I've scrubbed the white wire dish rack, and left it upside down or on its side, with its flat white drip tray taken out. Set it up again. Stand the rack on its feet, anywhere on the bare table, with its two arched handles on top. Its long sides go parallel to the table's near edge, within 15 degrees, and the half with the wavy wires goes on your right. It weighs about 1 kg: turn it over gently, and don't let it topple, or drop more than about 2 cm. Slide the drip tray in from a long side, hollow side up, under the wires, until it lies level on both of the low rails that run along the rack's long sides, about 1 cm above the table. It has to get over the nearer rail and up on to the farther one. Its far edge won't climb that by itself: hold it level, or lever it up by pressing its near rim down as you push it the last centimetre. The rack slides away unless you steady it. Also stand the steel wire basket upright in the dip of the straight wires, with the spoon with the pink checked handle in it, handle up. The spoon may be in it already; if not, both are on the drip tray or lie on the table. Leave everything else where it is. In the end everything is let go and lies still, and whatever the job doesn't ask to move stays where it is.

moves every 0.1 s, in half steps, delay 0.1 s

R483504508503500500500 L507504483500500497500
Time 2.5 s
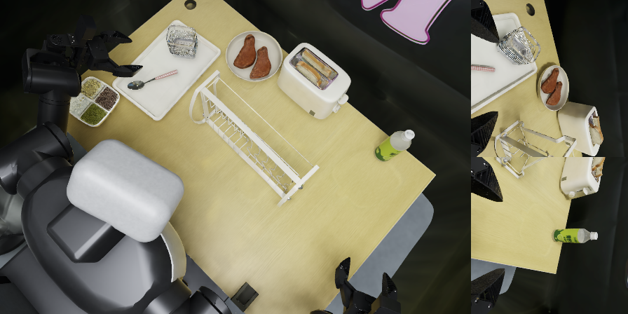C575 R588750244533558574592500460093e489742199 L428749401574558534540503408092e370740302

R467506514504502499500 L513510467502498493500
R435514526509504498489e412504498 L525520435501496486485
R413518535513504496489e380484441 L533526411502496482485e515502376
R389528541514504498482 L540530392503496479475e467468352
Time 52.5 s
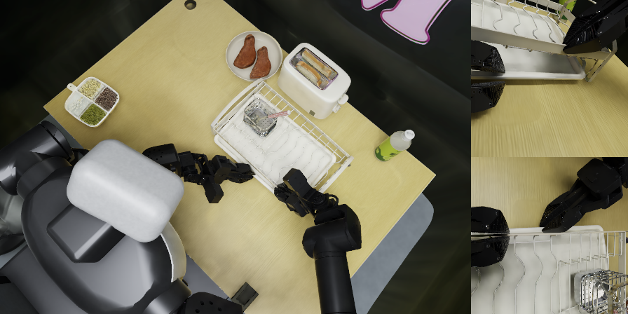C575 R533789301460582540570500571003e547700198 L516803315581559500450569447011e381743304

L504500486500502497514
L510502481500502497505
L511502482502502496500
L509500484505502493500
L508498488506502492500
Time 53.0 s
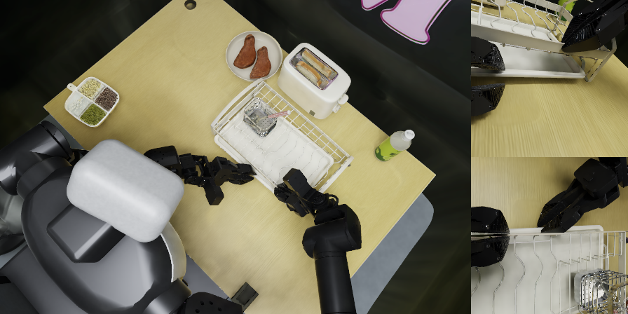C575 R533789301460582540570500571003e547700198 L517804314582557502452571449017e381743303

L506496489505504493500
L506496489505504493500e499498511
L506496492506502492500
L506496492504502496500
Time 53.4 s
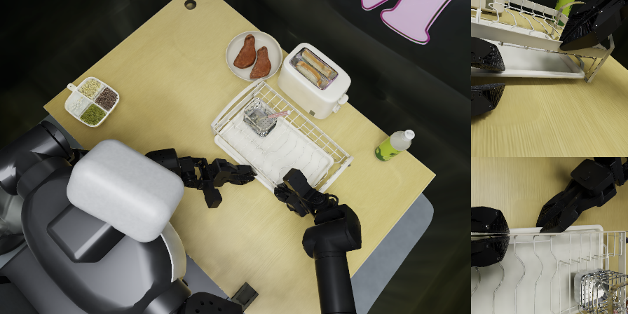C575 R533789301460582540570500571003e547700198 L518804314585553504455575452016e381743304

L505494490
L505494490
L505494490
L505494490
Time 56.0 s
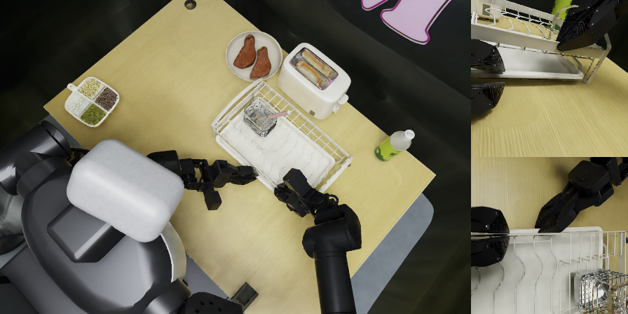C575 R533789301460582540570500571003e547700198 L519803314587549506458579456013e381743304

L503502497506500495490
hold
L502502496e500498508
L499500496e500498508
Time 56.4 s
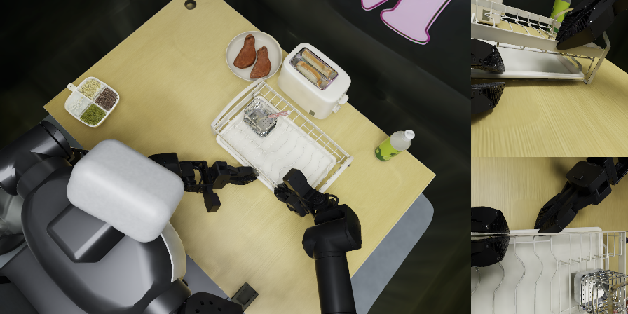C575 R533789301460582540570500571003e547700198 L519804314588547508460582458013e381743304

L499500496
hold
hold
hold
hold
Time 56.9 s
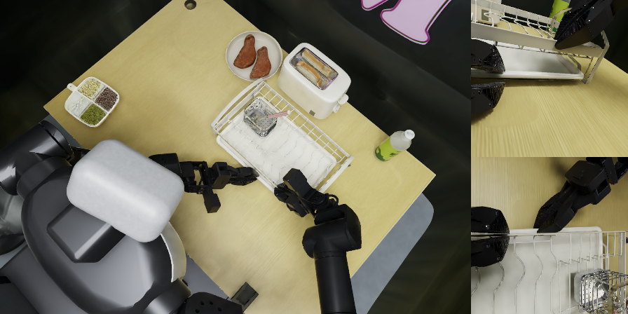C575 R533789301460582540570500571003e547700198 L519804314588547507460582458013e381743305

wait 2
L500502503501500499490
L501502504503500497490
L501502504504500496490
L501504501504500496490
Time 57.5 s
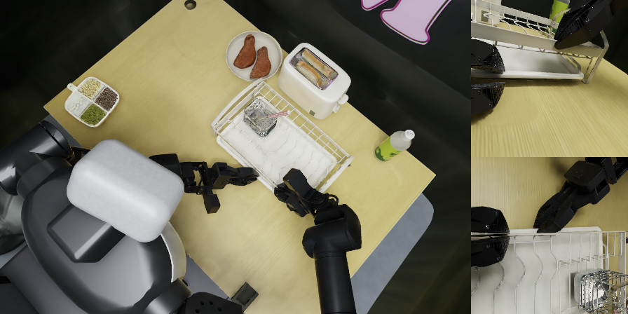C575 R533789301460582540570500571003e547700198 L520804314589546508461582459013e381743305

hold
hold
hold
hold
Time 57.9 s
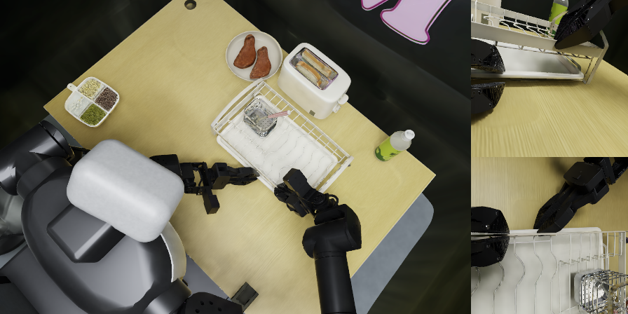C575 R533789301460582540570500571003e547700198 L520804314590544508463584460013e381743305

L504502504
L507502507501500499490
L508502512
L508502512501500499490
L508502512
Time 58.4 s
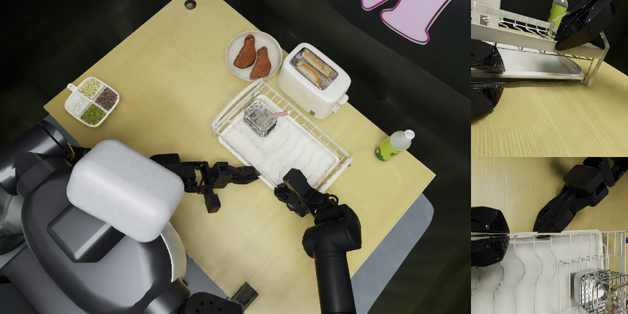C575 R533789301460582540570500571003e547700198 L521803315590543508463585461013e383743306

L505502512
L502502509
L500502506
L500502506
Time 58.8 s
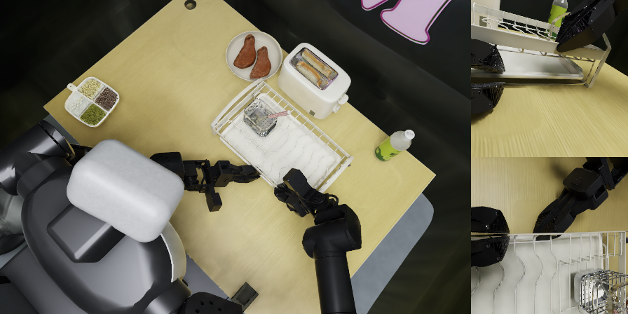C575 R533789302460582540570500571003e547700198 L522803316590542508464585462013e384743306

L500502506
L498502504
L498502504
L498500504
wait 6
L500500503501500499505
hold
L501500501500500500509
hold
L501500501500500500514
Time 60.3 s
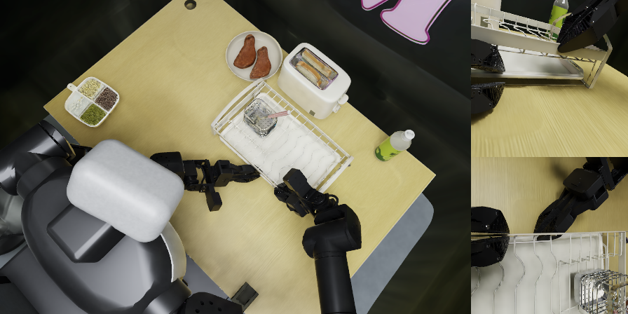C575 R533789302460582540570500571003e547700198 L522803316590542509464585462013e384743306

hold
hold
R497502494
R496502493499498501514 L490498498
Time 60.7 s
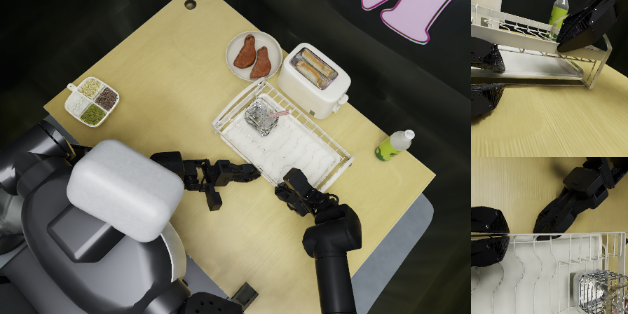C575 R534788302460582541571499571003e547700198 L522803317590542509464585462017e383743306

R496502493499498501509 L482494498
R497502494499500501519 L476488497500500500496
R501500499500500500513 L475484499
R512480492500500500509 L464466502500502500504
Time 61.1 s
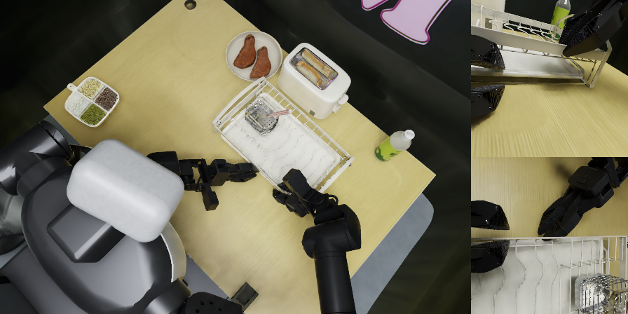C575 R533789301459582540570500571017e547700197 L519802317590543510464585461019e379742307

R521462484 L455452503
R524434467 L446442508500502497508
R521418454 L440438511
R519428459503500497505 L453452505
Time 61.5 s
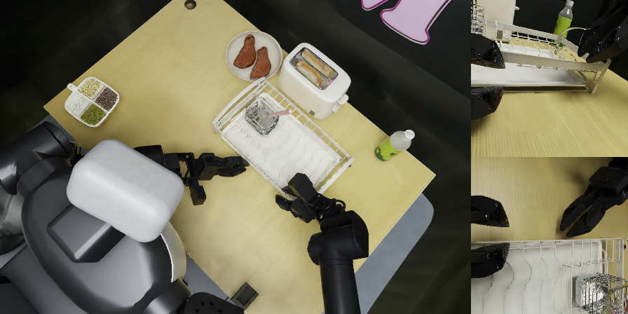C575 R536781295459582539570502571023e547695192 L509793321590543510464585462024e369738309

R511446471504500499505 L470464500
R503470489 L488480492
R503486500 L498492491
R500492506 L503496489
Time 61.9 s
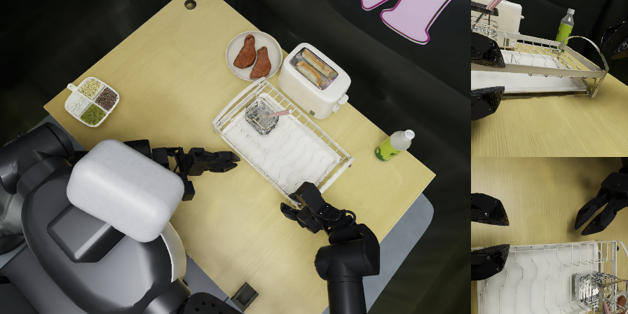C575 R538774289459582540570501571027e547688185 L503788323590543510464585462025e362734311

R500492506 L503496489
R500492506 L503496489
R500492506 L503496489
R501494504 L502496490
R500496503 L502496493
L502498496
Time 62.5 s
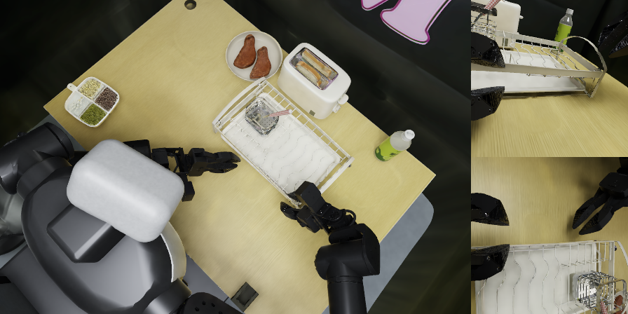C575 R538773290459582540570500571027e547688185 L503788322590542509464585462025e362734311

hold
hold
hold
hold
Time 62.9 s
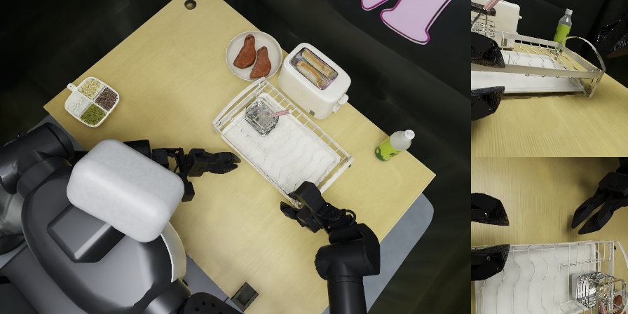C575 R538773290459582540570500571027e547688185 L503788322590542509464585462025e362734311

hold
hold
hold
hold
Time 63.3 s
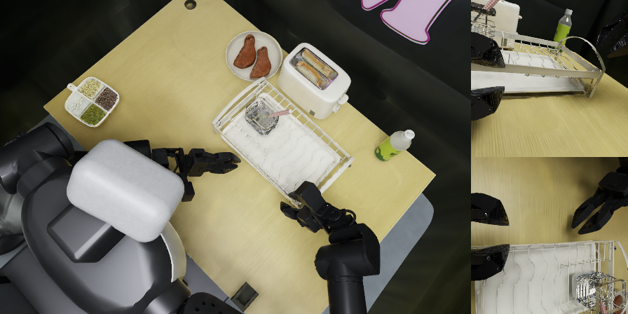C575 R538773290459582540570500571027e547688185 L503788322590542509464585462025e362734311

hold
hold
hold
hold
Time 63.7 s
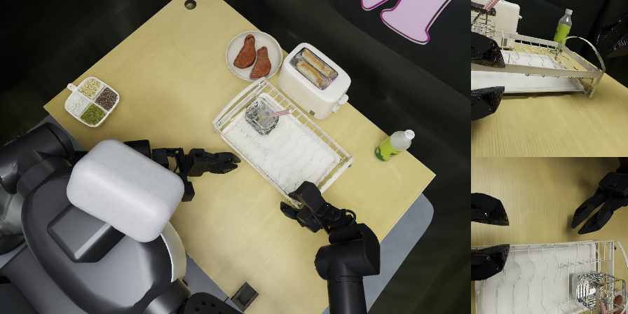C575 R538773290459582540570500571027e547688185 L503788322590542509464585462025e362734311

done
